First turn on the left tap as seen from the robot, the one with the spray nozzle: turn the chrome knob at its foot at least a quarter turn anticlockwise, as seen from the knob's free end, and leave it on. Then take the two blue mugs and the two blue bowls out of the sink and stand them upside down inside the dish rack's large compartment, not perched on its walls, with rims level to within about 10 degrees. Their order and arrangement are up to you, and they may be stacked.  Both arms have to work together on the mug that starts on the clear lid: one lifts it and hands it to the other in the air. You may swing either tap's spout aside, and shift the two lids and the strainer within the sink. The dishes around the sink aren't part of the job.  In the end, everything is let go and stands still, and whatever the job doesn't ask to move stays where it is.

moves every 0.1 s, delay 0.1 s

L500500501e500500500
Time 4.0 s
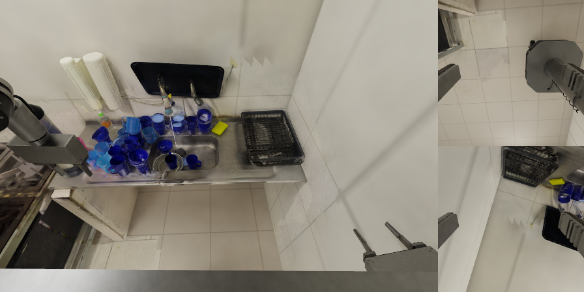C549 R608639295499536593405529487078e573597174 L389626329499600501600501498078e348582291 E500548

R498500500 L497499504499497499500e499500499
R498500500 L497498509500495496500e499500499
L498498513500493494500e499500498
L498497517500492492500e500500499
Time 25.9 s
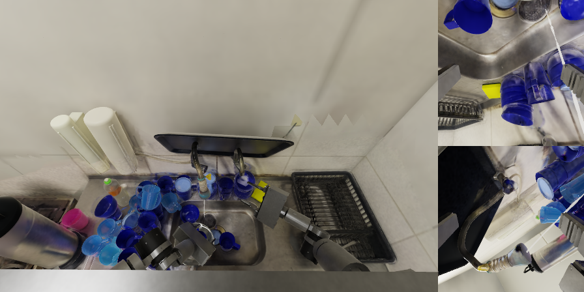C548 R530685351419510557472580446078e594636260 L490714319530580551424488564078e416636246 E500548

hold
hold
hold
R495500504500500500489
R490501507500500500489
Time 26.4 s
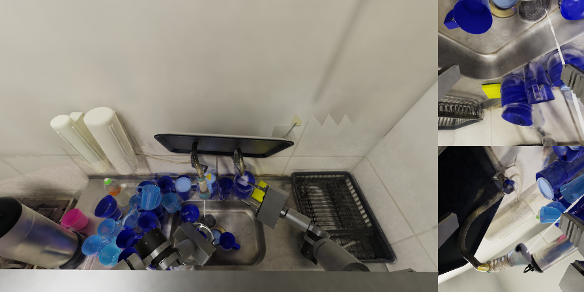C548 R530685352419510557472580446075e594636261 L490714319530580551424488564078e416636246 E500548

R488501508500500500495
R490500507
R490500507
R489501508
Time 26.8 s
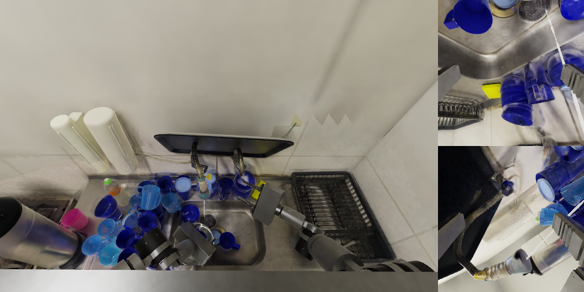C548 R526686354419511557473580446068e591633266 L490714319530580551424488564078e416636246 E500548

R488500509
R490500507
R490500507
R488500508
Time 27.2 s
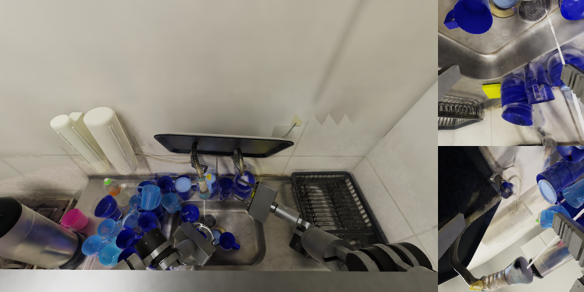C548 R521687357419511557473580446068e587629275 L490714319530580551424488564078e416636246 E500548

R487498510
R490502507 L500502500
R490502507
R488502507e495503507
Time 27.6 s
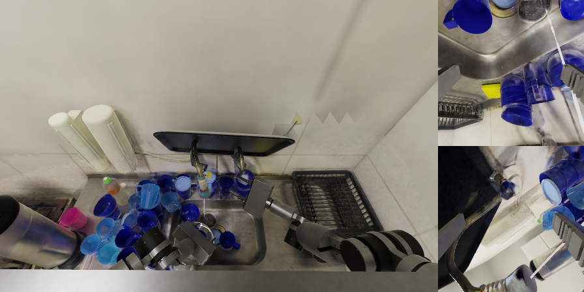C549 R518682351419511557473580447068e585624271 L492710311530580551423488563078e417635237 E500548

R488502508
R490502506
R490502506 L500498500
R489502507 L500497500
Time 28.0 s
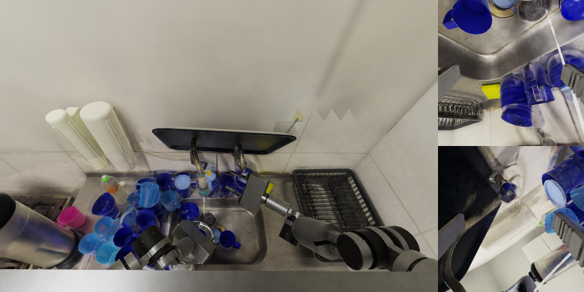C548 R509676359419510558472580447068e578619278 L487705315530580551424488563078e412633241 E500548

R488502508 L500497500
R490502507 L501497500
R490502507 L500497499
R489502507 L500496499
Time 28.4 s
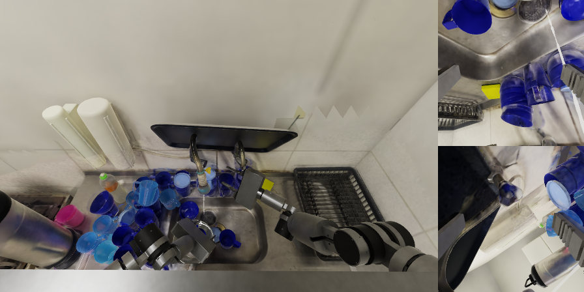C548 R503671362419510558472580447068e574615279 L485699315531580551424488564078e409631241 E500548

R488502507 L500497500
R490502506 L500496500
R490502507 L500496500
R489502508 L500496500
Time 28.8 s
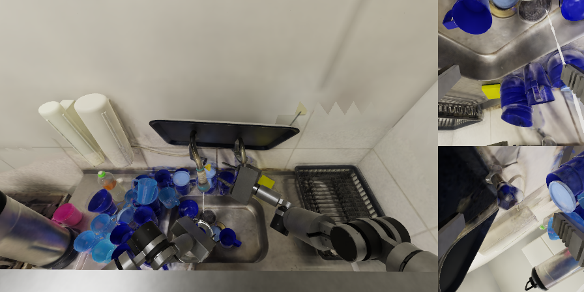C549 R500668367419510558472580447068e573614282 L486696317531580551424488564078e410632243 E500548

R488502508 L500497500
R490502506 L500496499
R490502506 L500495500
R489502507 L500495500
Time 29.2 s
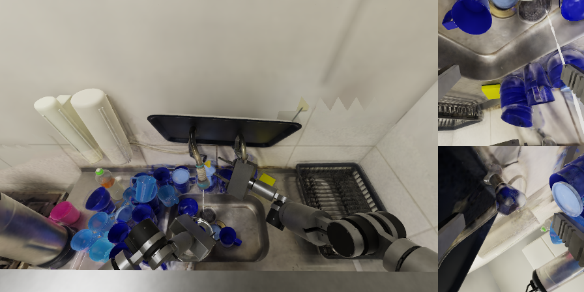C548 R497665372419510558472580447068e572613286 L488692319530580551424488564078e411634245 E500548

R488502508 L500496499
R490502506 L500496499
R490502506 L500496500
R488502507 L500495500
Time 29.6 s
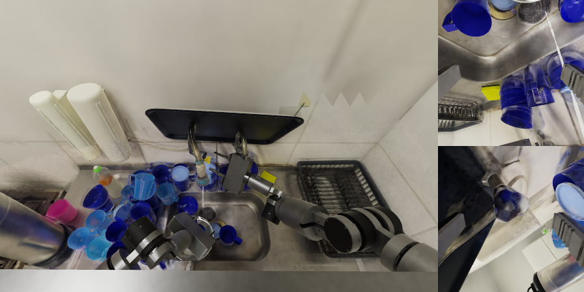C549 R490660366419510557473580447068e569610280 L486687310530581551423488563078e411634235 E500548

R487502508 L500496500
R490502507 L499496500
R490502506 L500495499
R489503507 L500494499
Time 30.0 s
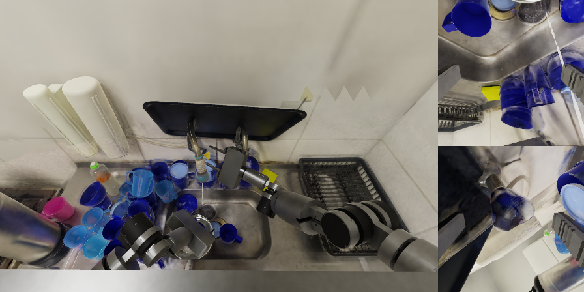C548 R488649373419510558472580447068e567601284 L487676314530581551424488564078e412628240 E500548

R489503507 L500495500
R489503507 L500495500
R488502508 L499494500
R488502508 L499494499
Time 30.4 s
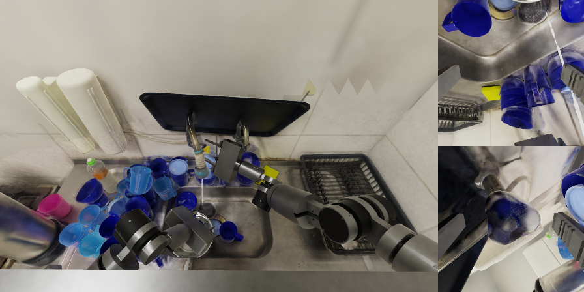C549 R481645381419510557472580447068e564601291 L485672318530581551423488563078e413630245 E500548

R491502505 L500494499
R493502504 L500493500
R496501502 L499492500
R499502500 L499494499
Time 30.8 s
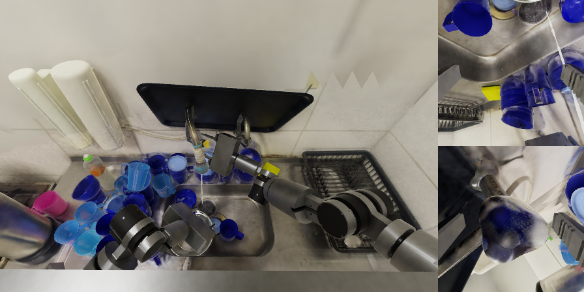C548 R480642382419510557472580447068e564599291 L487668317530581551423488563078e416632245 E500548

R500501500500499500463 L500494499
R500500500500499500463 L500494500
R499500500500500500483 L500496500
R499501500500500500490
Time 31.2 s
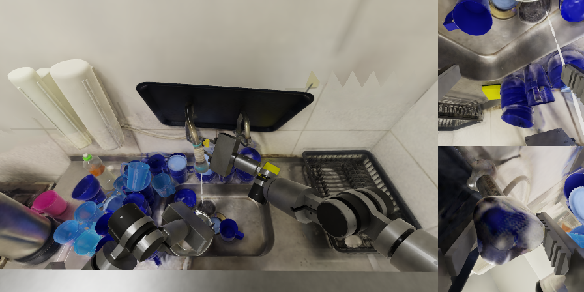C548 R479641381418511557473579446041e564599291 L487666317530581551423488563078e416631245 E500548

R500500500500500500490
R500500500500500500490
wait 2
R500501500510499493490
R500501501519497487490
R500501500521497485490
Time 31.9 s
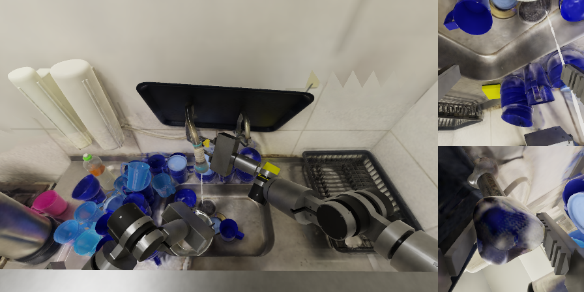C548 R479641382418511557479586454041e564600290 L487666317530581551423488563078e416631245 E500548

R501501500522497485490
R501503500522497485490e500488508
R500500501522497486490e500491507
R500498501521498486490
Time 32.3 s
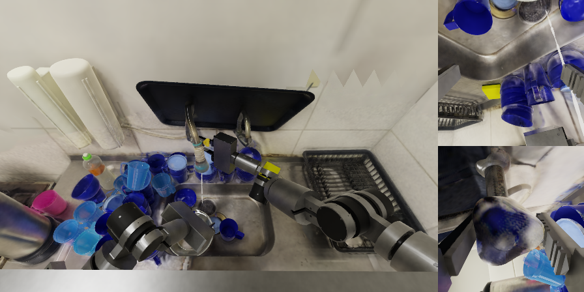C549 R481641385418510557502599485041e565601292 L489665319530581551423488563078e418632248 E500548

R501500501522498485490
R501501501522497485490
R500500501521497485490
R500499502522497485490
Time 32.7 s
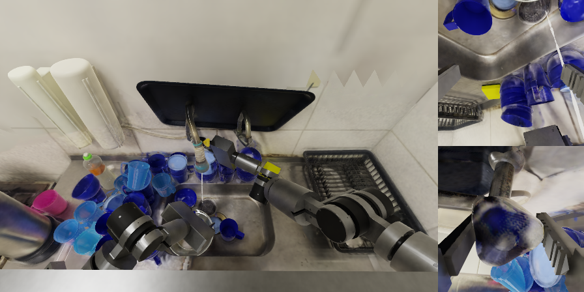C549 R481641385418511557525595518042e565602292 L489665319530581551423488563078e418632248 E500548

R501501501522497485490
R501499502521498486490
R500499501522498486490
R501500501522497485490
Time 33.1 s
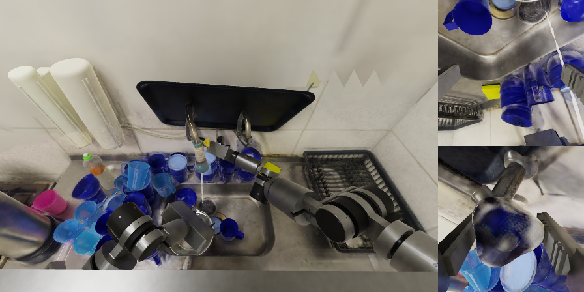C549 R481641385419510557544576548042e565601292 L489665319530581551423488563078e418632248 E500548

R501500501521497485490
R500499501522497485490
R500499501522497485490
R500500501512499492524
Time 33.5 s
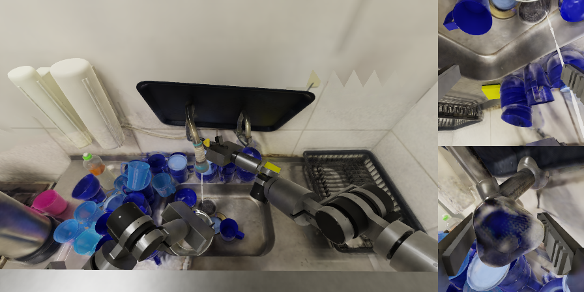C549 R481640385418510557555544571043e564602292 L489665319530581551423488563078e418632248 E500548

R500501501502500499524
R500500500500500500511
hold
R501503499e502494504
